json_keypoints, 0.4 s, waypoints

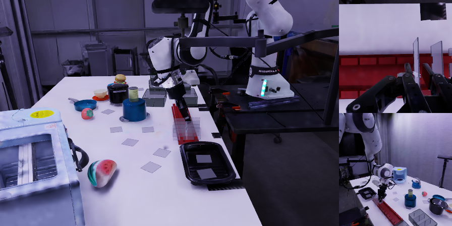R 375 228 56, -37 -1 -93, 0 100 -1, 22. Camera 500 1313 534, -4 -92 -38, -100 5 0
{"arm": {"points": [419.3, 228.7, 167.0, 374.9, 206.8, 55.6, 374.7, 249.1, 55.4]}}

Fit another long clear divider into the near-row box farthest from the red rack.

{"arm": {"points": [423.2, 228.8, 165.6, 378.5, 207.2, 54.4, 378.0, 249.2, 54.4]}}
